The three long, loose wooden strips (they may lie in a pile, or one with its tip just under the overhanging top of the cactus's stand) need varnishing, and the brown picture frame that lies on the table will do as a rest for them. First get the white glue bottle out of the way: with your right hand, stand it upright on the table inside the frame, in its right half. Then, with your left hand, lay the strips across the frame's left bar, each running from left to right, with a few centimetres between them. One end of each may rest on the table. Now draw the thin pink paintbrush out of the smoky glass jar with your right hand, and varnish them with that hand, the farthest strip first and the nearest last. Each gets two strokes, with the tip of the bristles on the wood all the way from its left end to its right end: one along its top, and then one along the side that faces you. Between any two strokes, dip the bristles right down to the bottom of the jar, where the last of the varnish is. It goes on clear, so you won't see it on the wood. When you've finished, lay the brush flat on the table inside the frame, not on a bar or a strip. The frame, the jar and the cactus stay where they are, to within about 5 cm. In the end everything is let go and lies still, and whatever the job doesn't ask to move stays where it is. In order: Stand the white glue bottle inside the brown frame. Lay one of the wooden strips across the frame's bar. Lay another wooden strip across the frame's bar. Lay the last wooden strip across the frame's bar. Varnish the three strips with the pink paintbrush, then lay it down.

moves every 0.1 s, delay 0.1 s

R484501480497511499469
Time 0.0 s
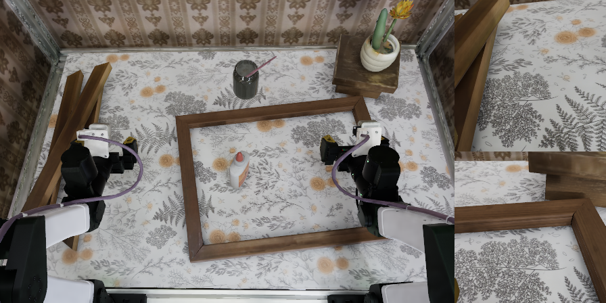C565 R571691351500539592600503499093 L422700357496542591600509500093

R468501460494521499469
R453496447495523499483
R460489447498525499500
R468490450499526498500
R467488453499525497500
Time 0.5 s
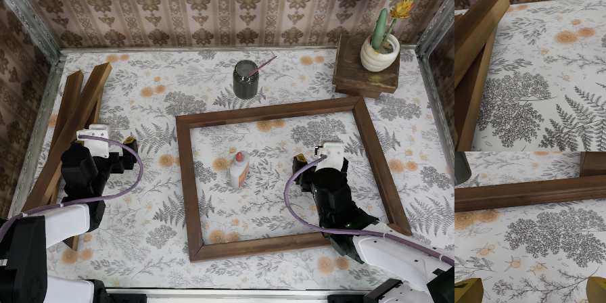C565 R547691335507544590600501492063 L422700357496542591600509500093

R460478458502523498500
R459479460502521497500
R459484461501520494500
R460485463501518492500
R460483468502515492500
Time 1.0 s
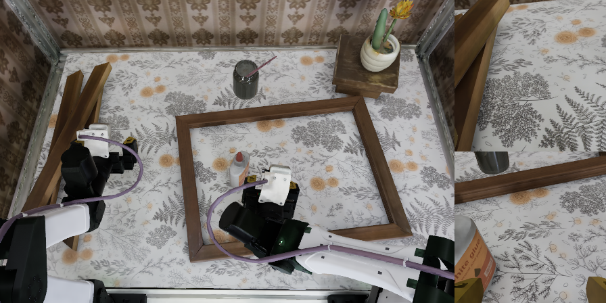C565 R517684319517546587598504479063 L422700357496542591600509500093

R461482472503512492500
R472484482504508494500
R479487490504504495500
R497490496504503493500
R504491500504502493500
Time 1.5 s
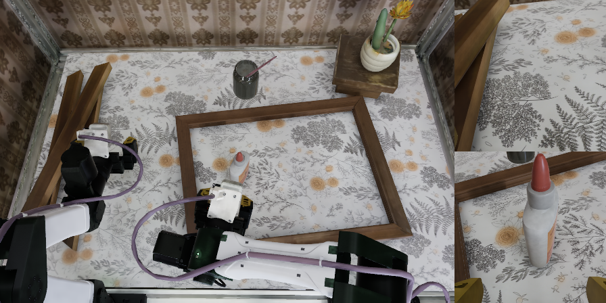C565 R496681310522548585596507471063 L422700357496542591600509500093

R508493500504501492500
R508493500504501492500
R508493500504501492500
R507493500504500492500
R506494500504500493500
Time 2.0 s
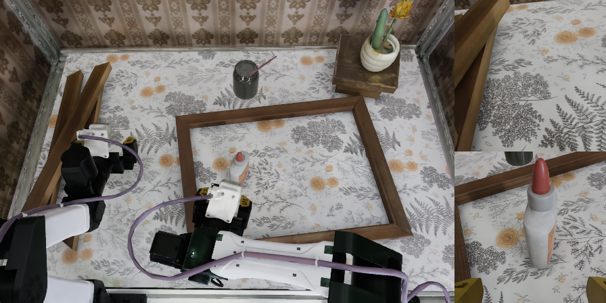C565 R496680310524547585595507470063 L422700357496542591600509500093

R504496500503500494500
R503498500501500496500
R502499500
hold
hold
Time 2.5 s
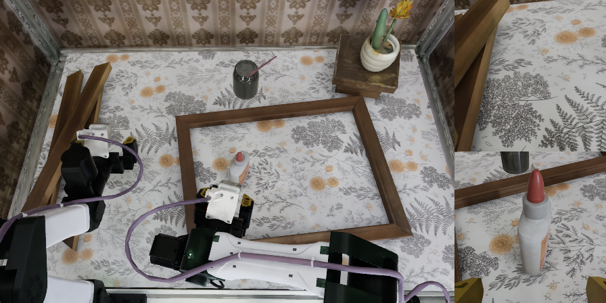C565 R497679310526543586595502470063 L422700357496542591600509500093

hold
hold
R498513522500499502500
R497525544501499504500
R503532554501500503500
R507531555
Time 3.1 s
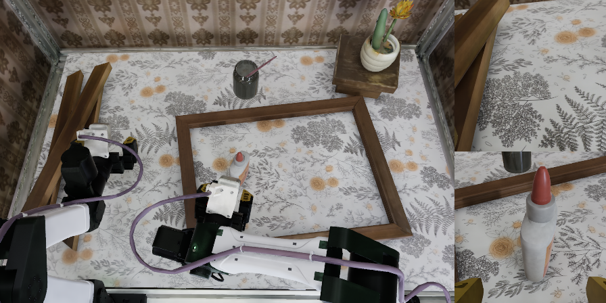C565 R498683316527543586595502470063 L422700357496542591600509500093

R503525544500498502500
R502524537500497502500
R502522526498497501500
R505520517498499501500
R502515510
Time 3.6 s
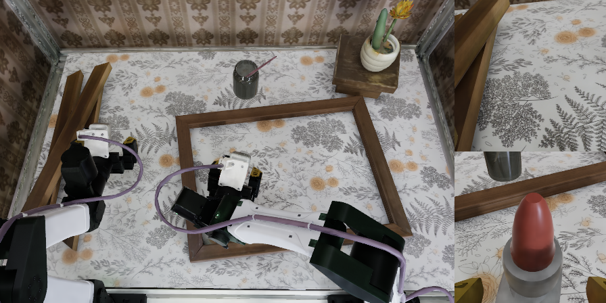C565 R503690331530541586594500467063 L422700357496542591600509500093

R500513505498498502500
R500512503498498502500
R500512503497498502500
R500511503498499502500
R500510503498499502500
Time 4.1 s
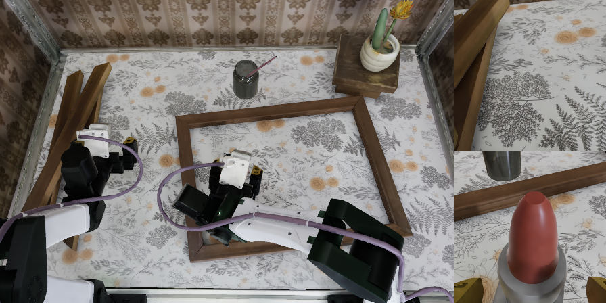C565 R504691332530541586595499467063 L422700357496542591600509500093

R500509503
R499507502
R498503501
hold
hold
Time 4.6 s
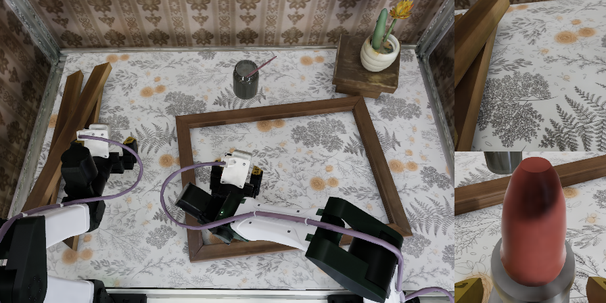C565 R504694333529543585595500468063 L422700357496542591600509500093

hold
hold
R501500500500500500494
R501500500500500500494
R501500500500500500488
R500499500500500500488
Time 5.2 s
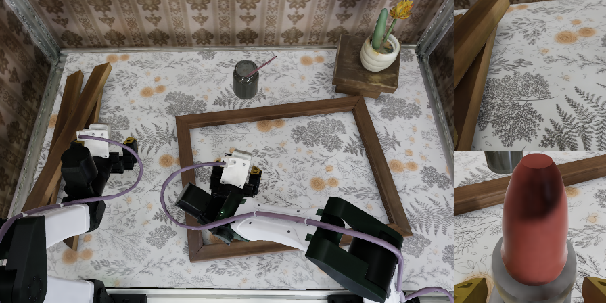C565 R504694333528543585595500468055 L422700357496542591600509500093

R500499500500500500488
R500499500500500500488
R500499500500500500488
R500499500500500500488
R500499500500500500488
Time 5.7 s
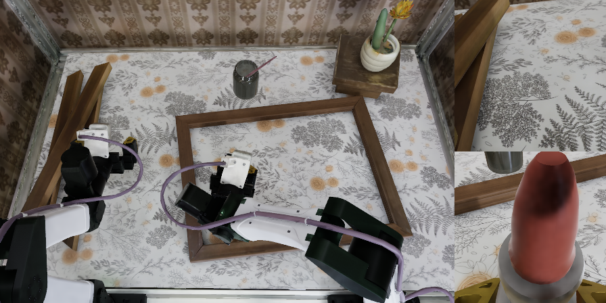C565 R504694333528543585595500468036 L422700357496542591600509500093

R500499500500500500494
R500499500500500500494
R507475499502500496494
R513451497505499492504
R510429512508488497500
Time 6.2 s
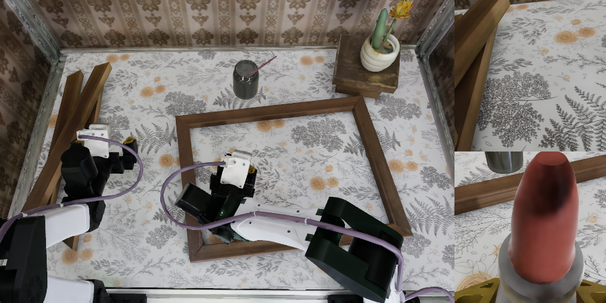C565 R504693333529543585595498469035 L422700357496542591600509500093

R505410527511477505500
R521422538511467508500
R531440542511459508500
R542466536509453504500
R540476531509448503500
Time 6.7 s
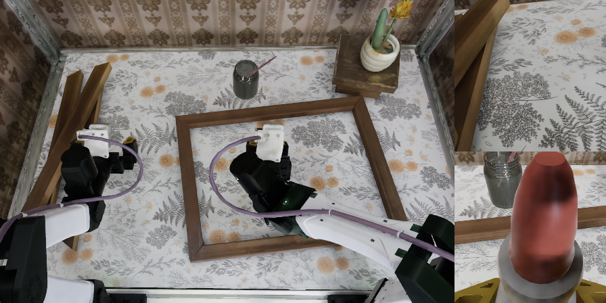C565 R523678343508544590600497493035 L422700357496542591600509500093

R536472528511446505500
R533466527513444507500
R533462526514445508500
R537463525515446508500
R540469532515455506500
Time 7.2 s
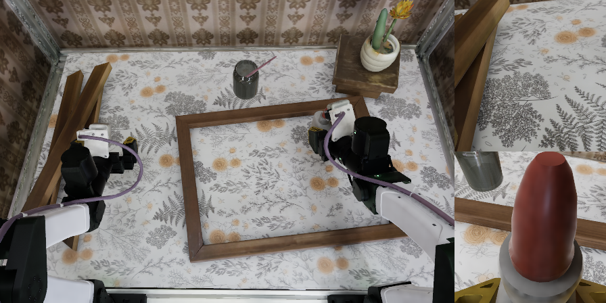C565 R555683356470550581594502533035 L422700357496542591600509500093

R541477532515464504500
R522489524514475501500
R509498519512482500500
R494506510509487500500
R490509508507489500500
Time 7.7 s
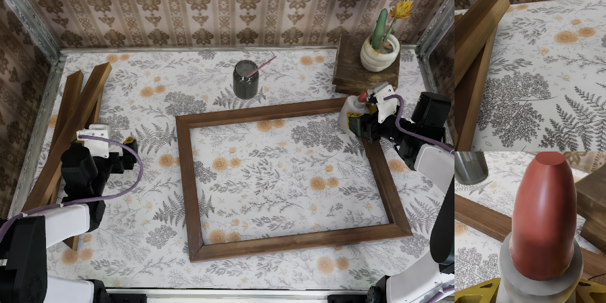C565 R575689367450547573583504556035 L422700357496542591600509500093

R490504508508491499500
R489502508508492499500
R490498507508493500500
R491500505505494501500
R491500503504495502500
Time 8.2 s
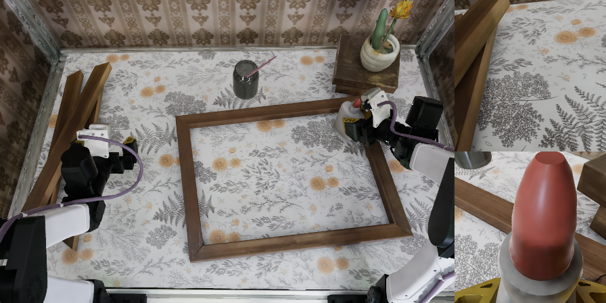C565 R574694368448546572581501558035 L422700357496542591600509500093

R491499502502496502500
R491499502502496502500
R491500501502496502500
R492499501502496502500
R491499501502496502500
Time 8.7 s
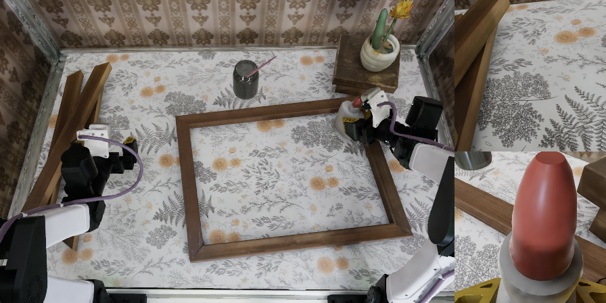C565 R574694368447545572581500559035 L422700357496542591600509500093

R492499501501496502500
R493499500501497501500
R494499500
R494499499
R496499499
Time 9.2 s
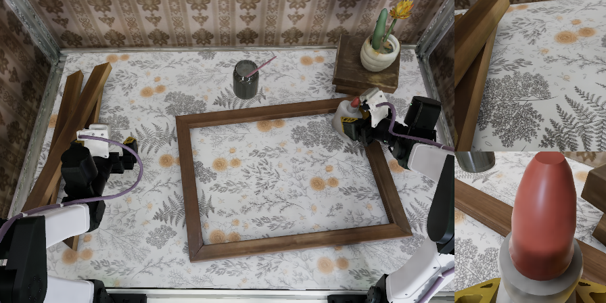C565 R573694369446543572579499561035 L422700357496542591600509500093

R498499499
hold
hold
R500499499499500501528
R500499499499500501528
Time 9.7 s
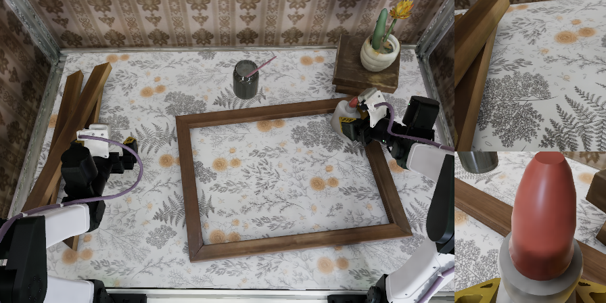C565 R572694369445543571579499562040 L422700357496542591600509500093

R501499500499500501517
R502498501
R502498502
R503497503
R515484482499499500500
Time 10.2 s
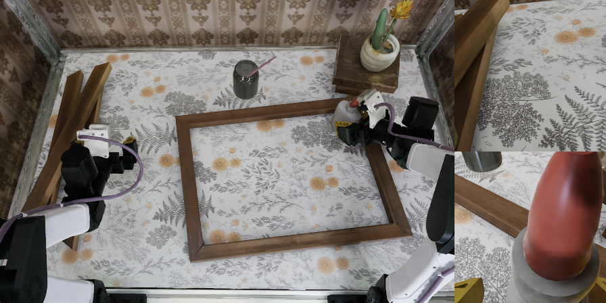C565 R572694368444544570578501562062 L422700357496542591600509500093

R526472462496498501500
R533454452496498502500
R532438451498499501500
R522433459501498501500
R516436466
